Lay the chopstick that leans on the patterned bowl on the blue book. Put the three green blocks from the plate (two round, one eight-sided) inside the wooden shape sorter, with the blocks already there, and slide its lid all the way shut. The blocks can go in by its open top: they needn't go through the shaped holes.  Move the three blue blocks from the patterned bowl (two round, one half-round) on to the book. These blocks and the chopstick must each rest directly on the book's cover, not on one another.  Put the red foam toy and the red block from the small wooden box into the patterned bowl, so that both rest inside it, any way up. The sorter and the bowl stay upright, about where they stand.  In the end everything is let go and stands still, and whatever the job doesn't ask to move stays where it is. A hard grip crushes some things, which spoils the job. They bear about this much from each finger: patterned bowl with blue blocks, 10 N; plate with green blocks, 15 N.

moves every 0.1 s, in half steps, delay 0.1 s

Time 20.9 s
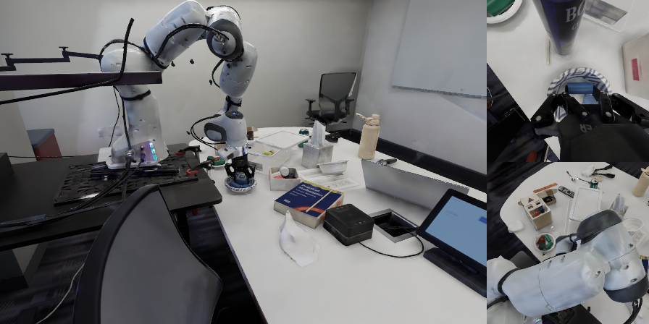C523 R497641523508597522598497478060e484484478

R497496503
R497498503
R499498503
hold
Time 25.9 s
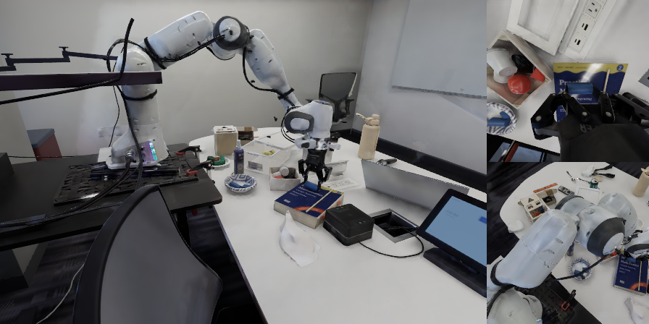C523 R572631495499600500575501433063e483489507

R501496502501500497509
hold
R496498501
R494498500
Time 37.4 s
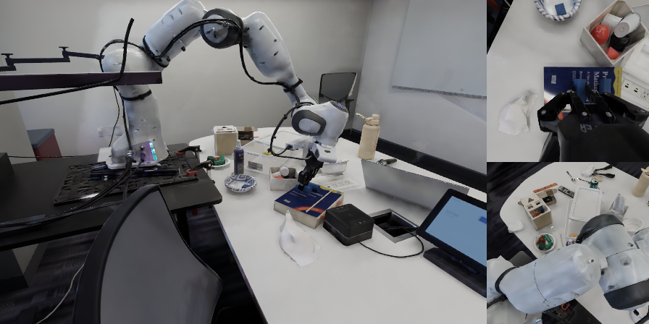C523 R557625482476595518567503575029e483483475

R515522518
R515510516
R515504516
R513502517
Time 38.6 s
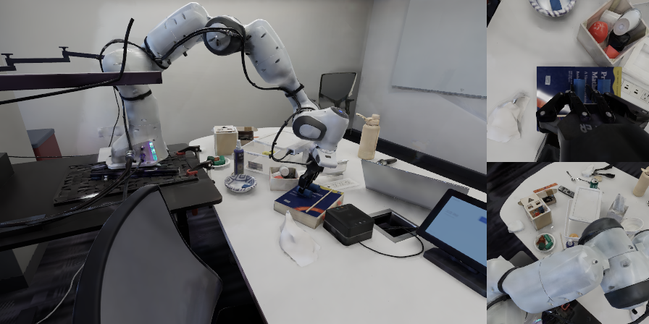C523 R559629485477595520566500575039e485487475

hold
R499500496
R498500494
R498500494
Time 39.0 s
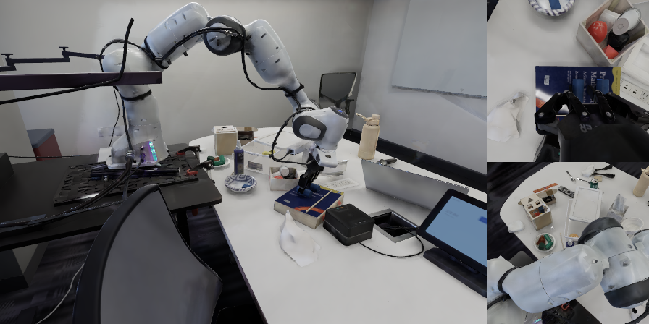C523 R560629485478595520566500575043e485487476

R499500496
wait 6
R498482501
R498466501
R489442504
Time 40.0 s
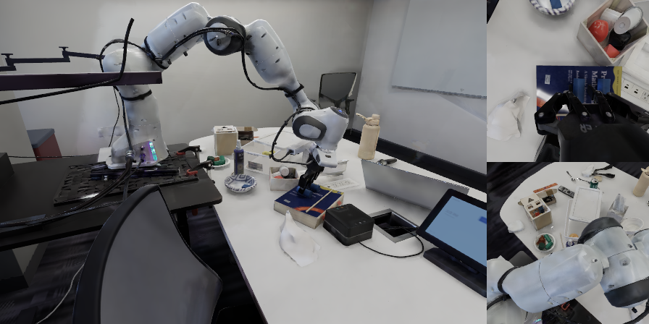C523 R560629484478596519566500575043e484486476

R478420509500498500500
R443426524500496500506
R412438538500494500506
R372464557499490498505
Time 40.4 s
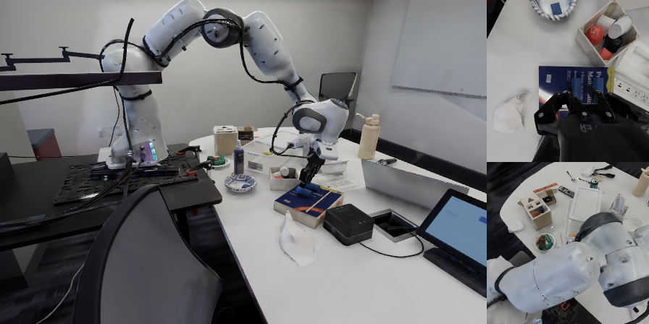C523 R559622485479596519565500576046e483481477

R345484570497486497500
R324494578496482495500
R316496579495480493500
R322490572497480493500
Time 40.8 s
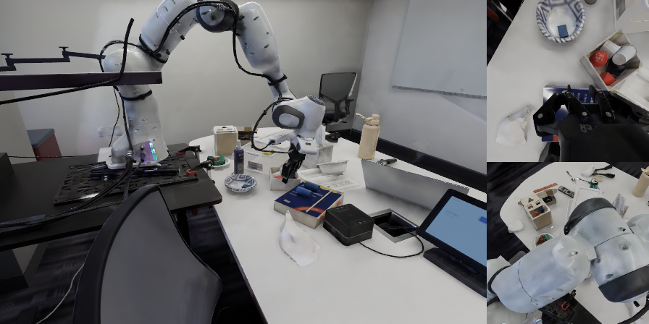C523 R541623496480597517561499579049e478470480

R330486565497480493500
R352482554497482493500
R370482547497484493500
R395482538498486494500
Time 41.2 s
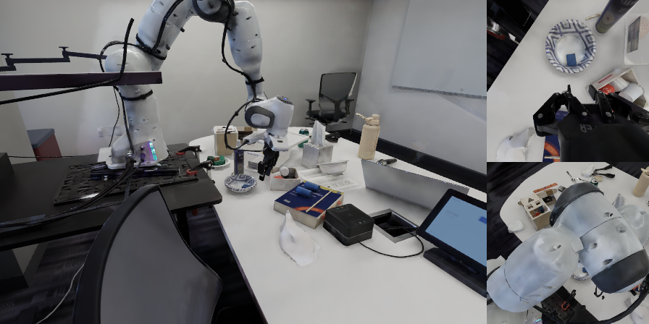C523 R519625507482597514555499584049e474463485

R412482534498488494500
R435482525499492496500
R452482520
R469480514
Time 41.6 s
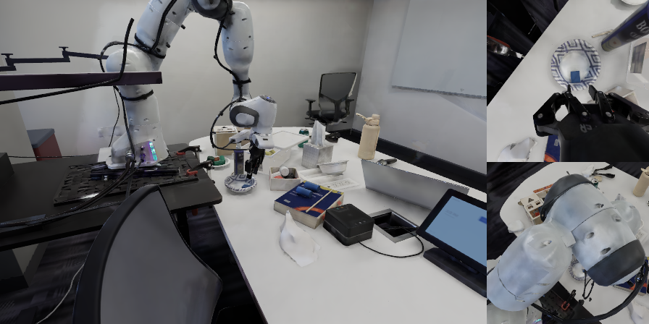C523 R507626511483598512551498586049e472460488

R482480509
R490480506
R492482507
R492482507
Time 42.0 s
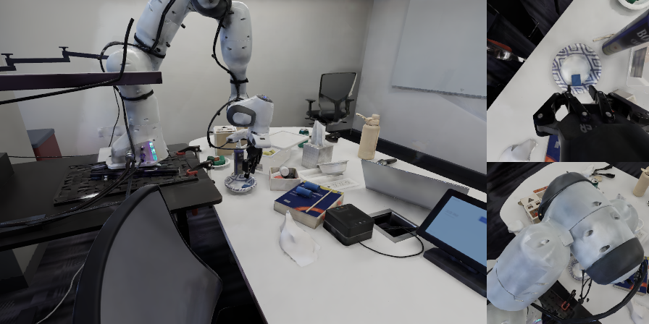C523 R505626512483598511550498586049e471459489

R491484505
R494488502
R497494499
hold
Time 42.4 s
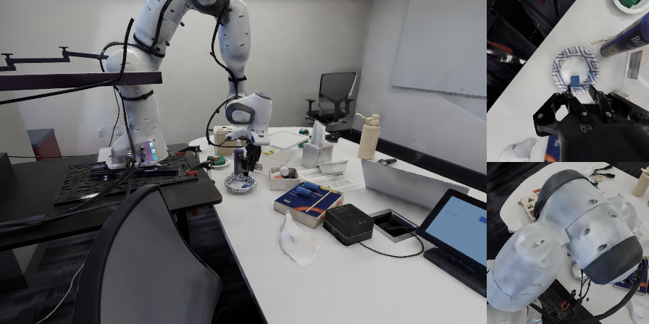C523 R504623513484598511550498587049e469457489

hold
hold
hold
R501504502
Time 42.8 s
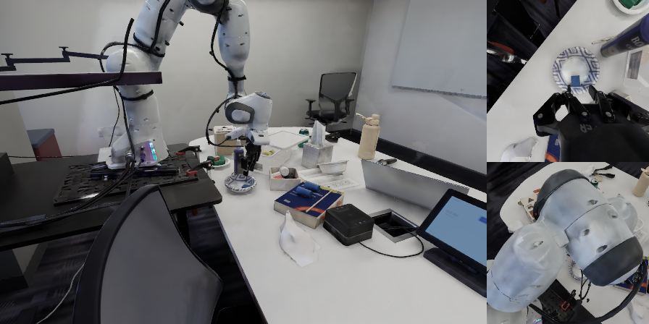C523 R504623512484598511550498587049e469457488

R501504502
R501504502
R501504502
R501504502
R501504502
R500504500
R500504500
R500504500
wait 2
R504502500
R504500500
R501516504499496498500
R496532506499492498500
R490554508499488498500
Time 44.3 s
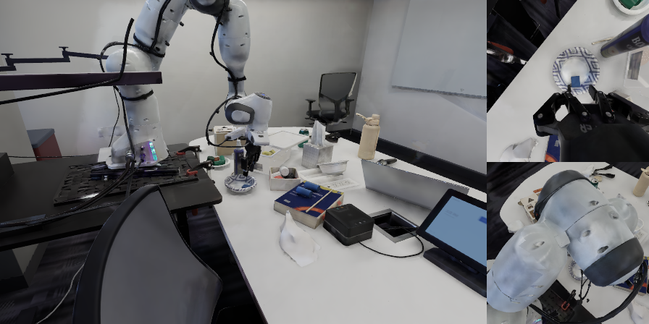C523 R503624513484598512549498587049e470458488

R488568509497484499500
R490572508497484499500
R494570507497488499500
R497560503497492499500
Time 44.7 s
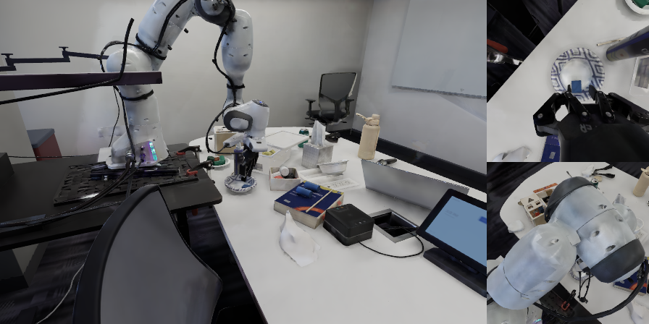C523 R501632514483598511545498589049e474464489

R500550500497494497500
R502538495497494497500
R504528494497494497500
R504518494497494499500
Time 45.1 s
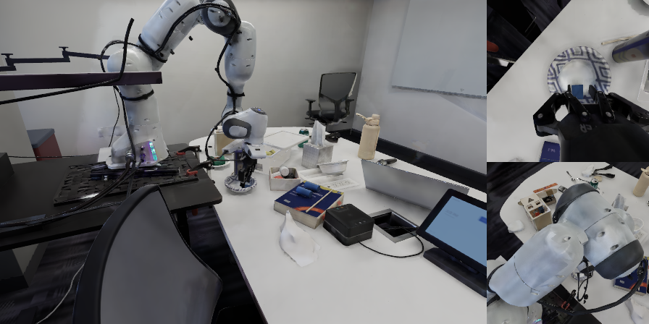C523 R500639516483598511545498590049e478470491

R506510493497494499500
R505504492497494499500
R503502492497494499500
R503502490497494499500
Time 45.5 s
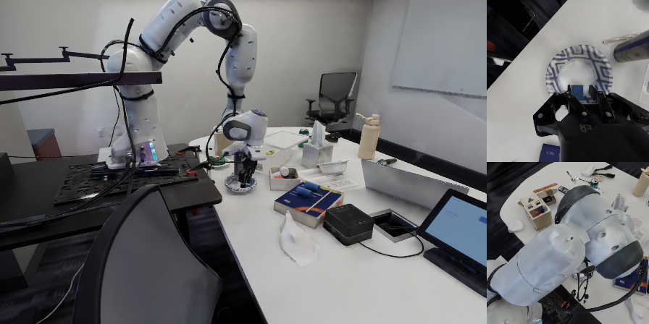C523 R500640516483598511544497590049e479472491

R502502493
hold
hold
R500500500498500501460
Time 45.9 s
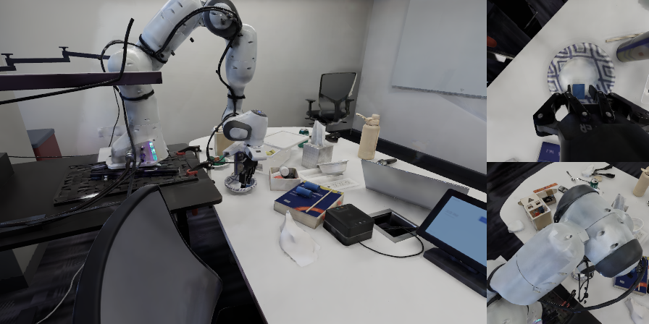C523 R500641515484598510542498591049e479472492

R500500500500500500460
R500498500500500500460
R500498500500502500463
R498498501500502500472
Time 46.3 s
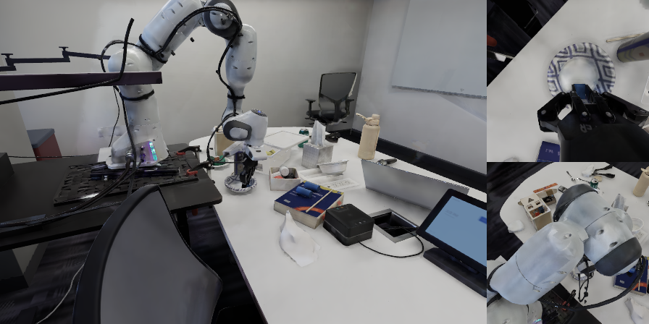C523 R500641515484598509542498591029e479472493

R498498501500502500472
R498498501500502500472
R498498501
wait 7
R498482501
R498466501
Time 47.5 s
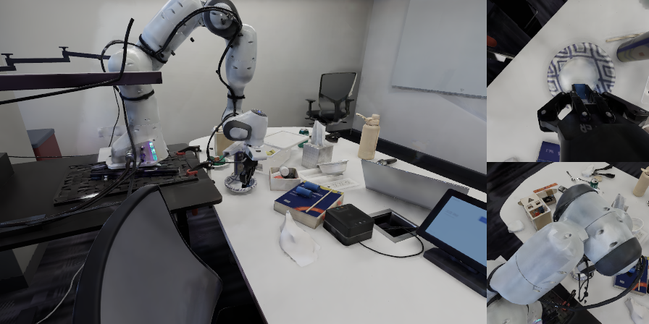C523 R500641515484598509542499591029e479472493

R501438497
R503414497
R516396481501502502490
R526388467500506504490
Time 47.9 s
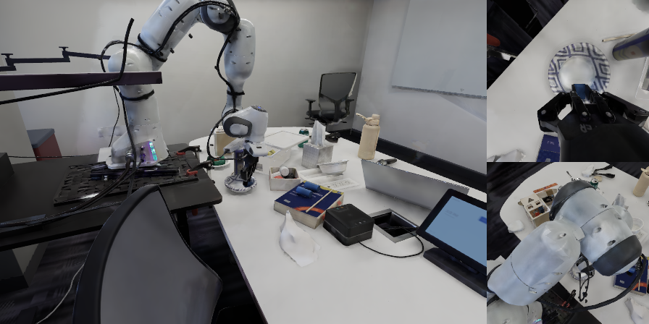C523 R502635514486599509542498591029e476467492

R555408436500512504490
R579430414500516504490
R599458396502520506490
R617480385502520506490
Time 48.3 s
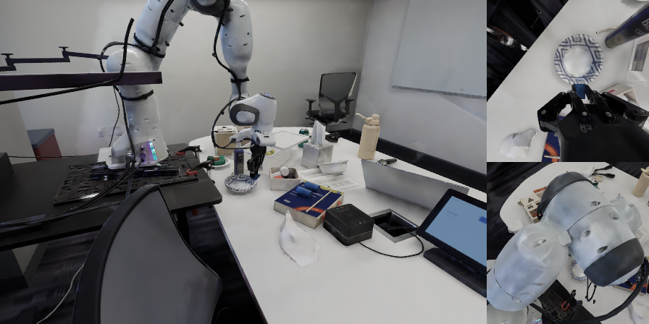C523 R511623506486599509549499587029e470458487

R621492385502520506490
R622502393502518506490
R614510407502516506490
R610514417504514505490
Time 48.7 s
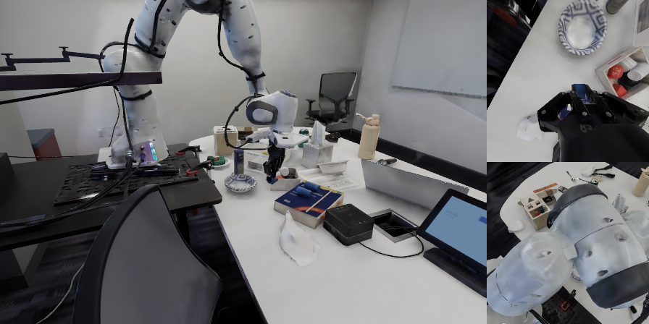C523 R528619488487599510560500580029e471459479

R598520426504510505490
R589522432504508505490
R571538445504506505490
R557552459504504505490
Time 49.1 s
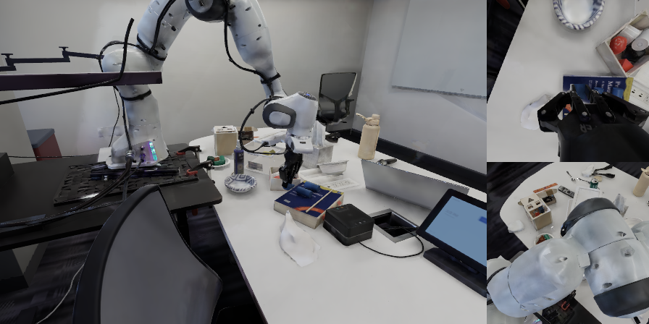C523 R542619476488599510566500575029e475466475

R538562475504500505490
R523564487504498505490
R515554494503498503490
R511542496
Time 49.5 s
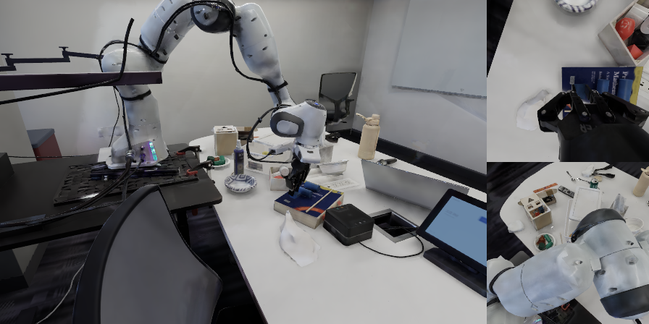C523 R547626472487599511568501574029e478473473

R510526494
R510516494
R510510494
R510508494
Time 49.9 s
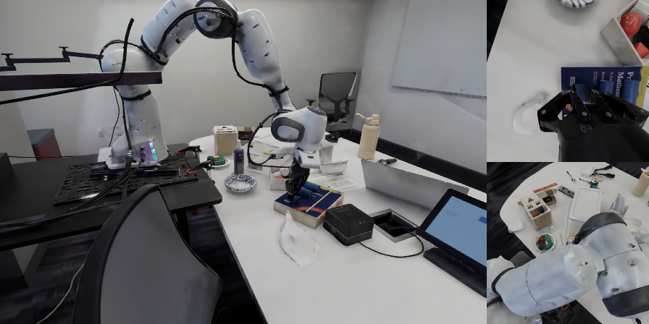C523 R547630473486598511568501574029e480476473

R509508495
R507508495
R503506497
R501504497
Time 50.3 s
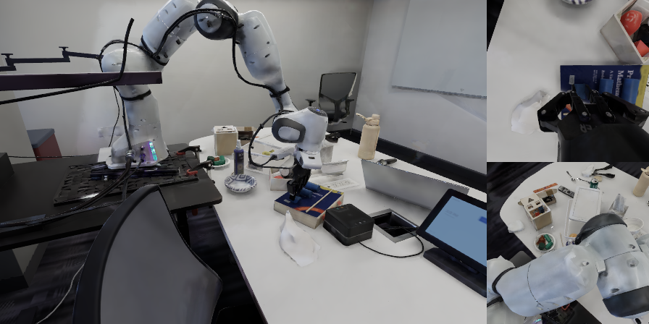C523 R548630472487598511567500574029e480477472

R499500498503498501514
R497500499501498502514
R496500501501500502514
R497500503501500502508
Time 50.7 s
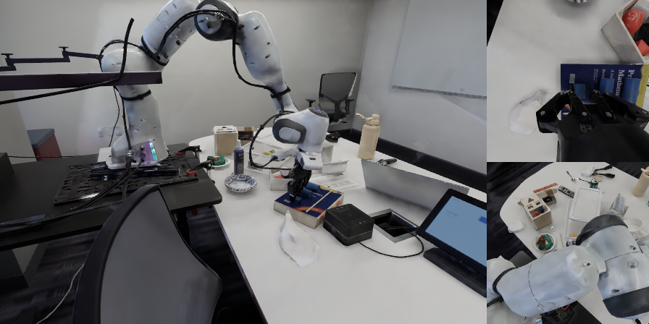C523 R548631472487598512566500575038e481478472

R497498503
R499496503
R501496502
R501496502
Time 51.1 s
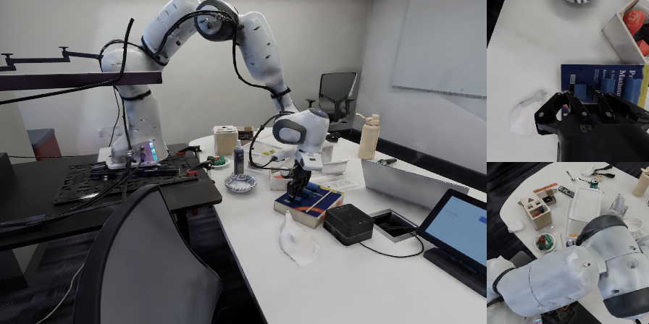C523 R548631472486598512566500575043e481478472

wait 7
R498482501
R498464501
R497442508499488498500
R493424515499476496500
R485430529500456494509
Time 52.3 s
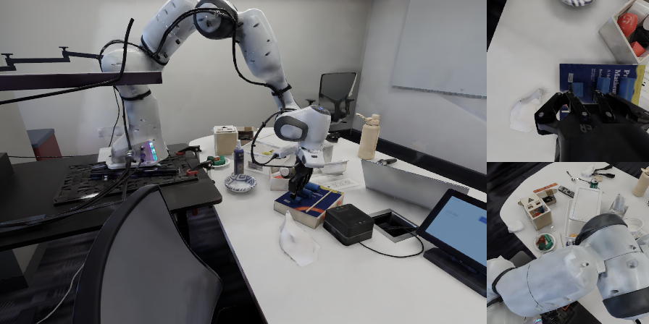C523 R550627473486598512565499576043e480476472

R478442536499440492509
R473464542499430492507
R471480543498424490500
R474490540500422489500
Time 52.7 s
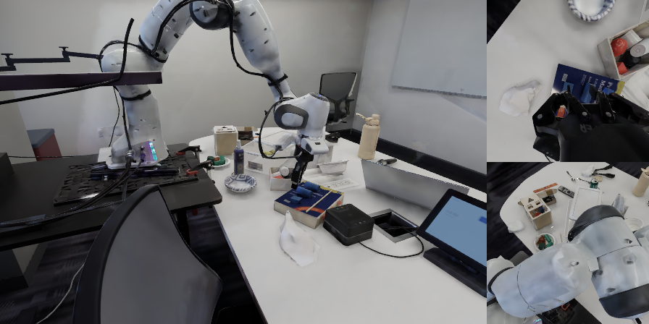C523 R549619479487599510541496591052e477470474

R480496538501422487500
R484498536503424486500
R488498535505424485500
R488496535508424486500
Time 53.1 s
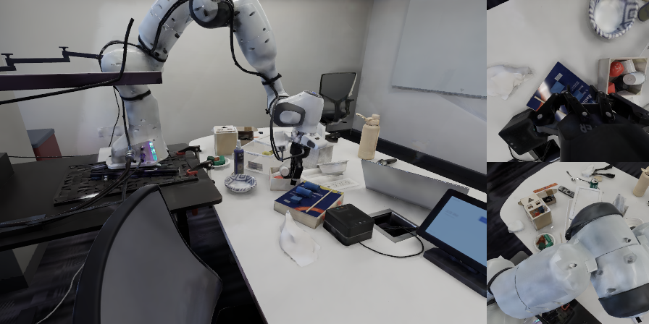C523 R547619486487599507503493600052e476468474

R489496534508422486500
R489496534508422488500
R492498535508422488500
R491500538509422490500
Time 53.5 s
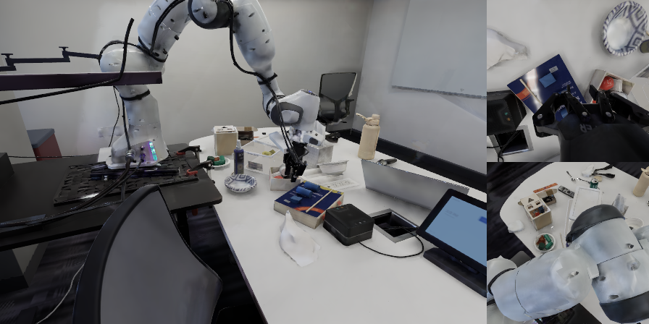C523 R546619492488599508464489593052e476468472

R491502538511422489500
R491506538510424494500
R489510538511424496500
R489512538512422498500
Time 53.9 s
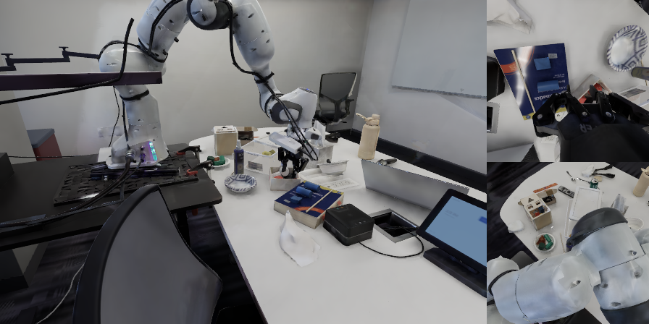C523 R545618497489599509431486571052e475468469

R494512541512422498500
R499512541512422498500
R501514542511424500500
R502514544511424502500
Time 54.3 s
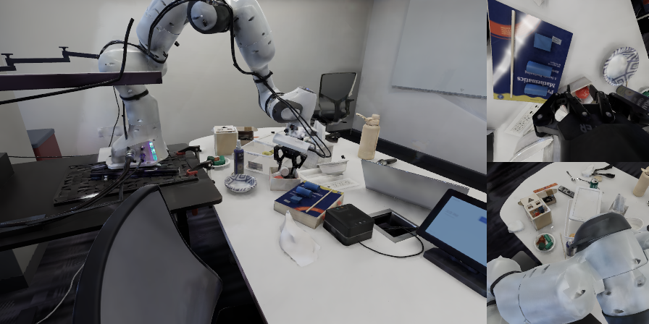C523 R543617503485598510409482539052e475470467

R503516546510422503500
R503518548510422503500
R504518550510424505500
R504518554510424505500
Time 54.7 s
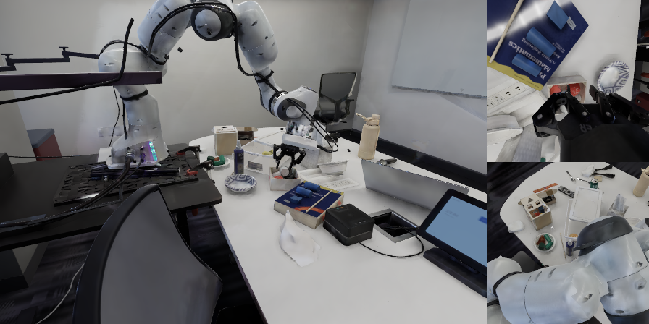C523 R541617510479597508402479500052e477473467

R504520556508426505500
R507520551506440504500
R506522545503452503500
R509522529502470499500
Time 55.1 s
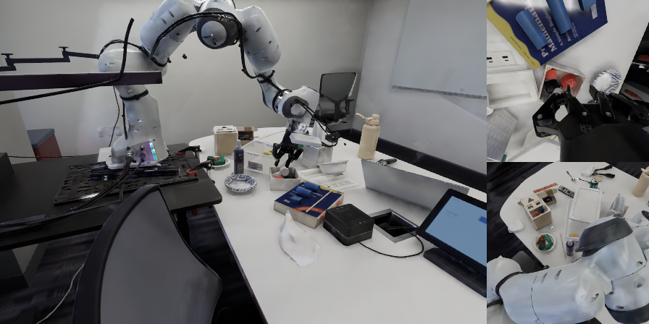C523 R540617517473596504409476467052e479477469

R508520516499482498500
R507518508499490498500
R508516505499494498500
R507516506499494498500
